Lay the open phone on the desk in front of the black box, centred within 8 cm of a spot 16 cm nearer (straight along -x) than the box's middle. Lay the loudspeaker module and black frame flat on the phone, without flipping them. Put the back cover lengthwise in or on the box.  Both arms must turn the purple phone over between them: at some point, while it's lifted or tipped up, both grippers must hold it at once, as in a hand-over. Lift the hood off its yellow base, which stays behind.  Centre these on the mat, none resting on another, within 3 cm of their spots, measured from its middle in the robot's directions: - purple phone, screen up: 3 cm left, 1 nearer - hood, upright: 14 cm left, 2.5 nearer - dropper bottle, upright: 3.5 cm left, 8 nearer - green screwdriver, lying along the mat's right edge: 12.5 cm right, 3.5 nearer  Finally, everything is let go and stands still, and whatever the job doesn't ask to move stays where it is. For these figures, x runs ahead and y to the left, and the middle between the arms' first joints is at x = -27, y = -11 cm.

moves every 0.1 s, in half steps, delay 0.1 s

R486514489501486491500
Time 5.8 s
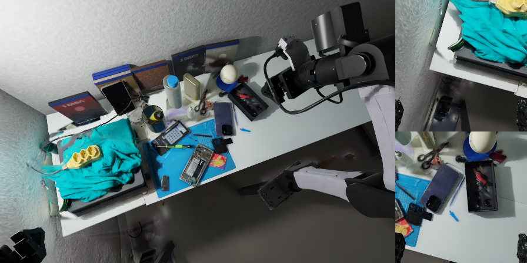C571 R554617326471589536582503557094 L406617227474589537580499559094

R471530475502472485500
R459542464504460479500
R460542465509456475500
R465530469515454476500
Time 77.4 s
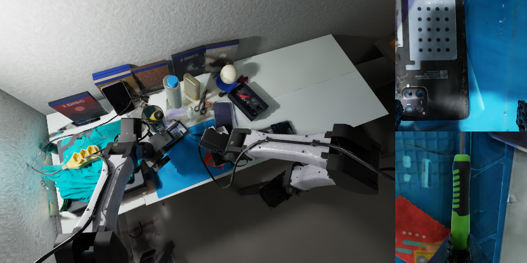C571 R523690292493599512593502538012 L465684296534590526563499422094

R504500517507502500490 L499506509
R503500514507502500490 L500506507
R502500511506502499490 L500508507
R500498507 L500508504
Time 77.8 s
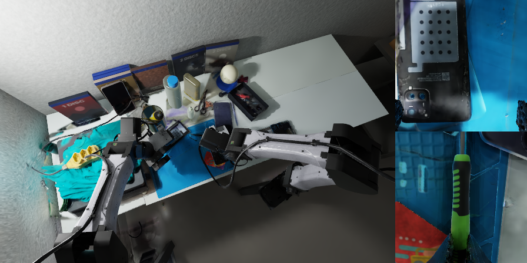C571 R524690293494599514593501537012 L465684296535590526562499422094

R500498504 L501504503
hold
hold
hold
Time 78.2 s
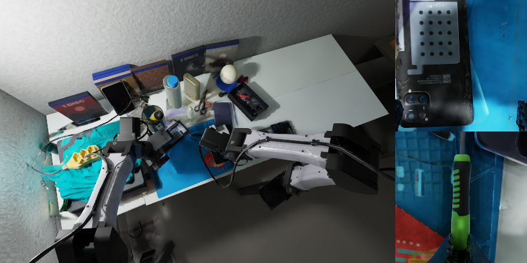C571 R524690294494599515593500537012 L465685297537589526561498421094

hold
hold
hold
hold
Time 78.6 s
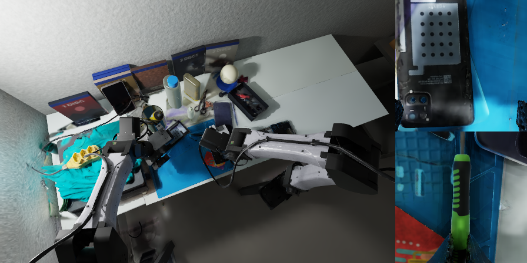C571 R524690294494599515593500537012 L465685297537589526561498421094

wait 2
R498498499500500500520 L492504505500500504500
R498498499500500500520 L484506514497502508500
R497478501501500503516 L479512518495504511500
R497458501 L473518516491504514500
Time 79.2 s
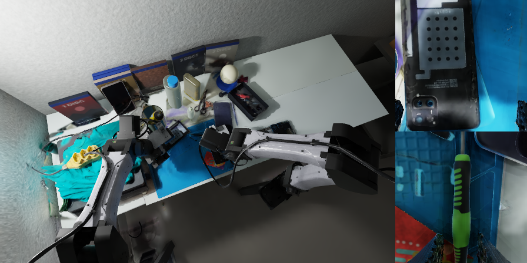C571 R524690294494599515593500537031 L464684301536589528560501420094

R493434500497512501500 L476528501488500511500
R492418497494522501500 L479530496489496510500
R500430496494522501500 L483526489490496508500
R507442488492528497500 L486524491493494507500
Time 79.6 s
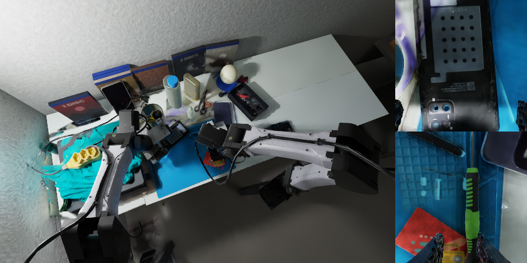C571 R520681295493599516596502530031 L463687302534590525560500420094

R509454482489532495500 L487520494496492507500
R501454484489534495500 L488522493496490507500
R502468485489524495500 L488524490494490506500
R506484480488522493500 L488524490494488506500
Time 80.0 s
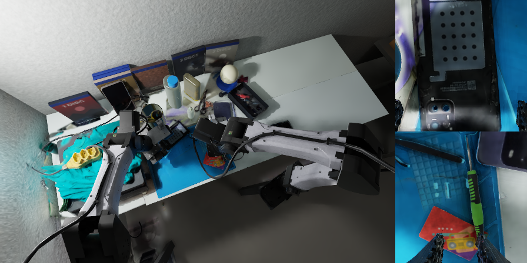C571 R518674296494599515599504516031 L462688302534591525560500420094

R505494477486518491500 L490524489494490506500
R498492477486518491500 L490524489494490506500
R493490477487518494500 L491524487495490504500
R492490476486518496500 L493524489495490504500
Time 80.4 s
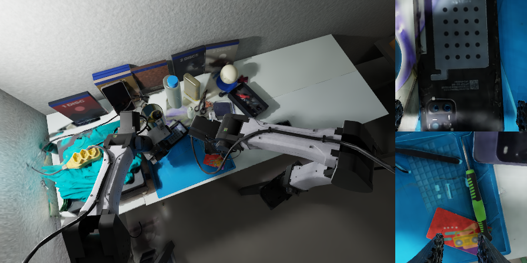C571 R516674296497599514600502507031 L462689302533591526562500421094

R494490472486516496500 L493524489493490503500
R497492472487512494500 L494518491495492504500
R502494471489508495500 L494516491495492504500
R505496473489504495500 L492516490495492504500
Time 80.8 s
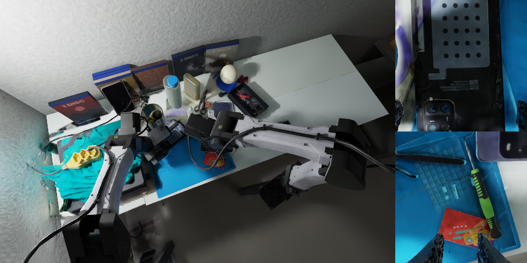C571 R514673296498599513600502500031 L462690302533591526562500422094

R510498473489500495500 L492516490495492504500
R509498475489500495500 L493516489495494504500
R508498477490498496500 L495514490495494504500
R506498480492498497500 L496506495
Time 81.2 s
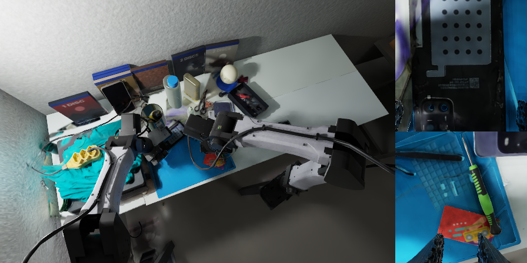C571 R515673294499599510600501499031 L462691302532591525564499423094

R502498485494498498500 L496506495
R501498491 L496506495
L496506495
L499504494
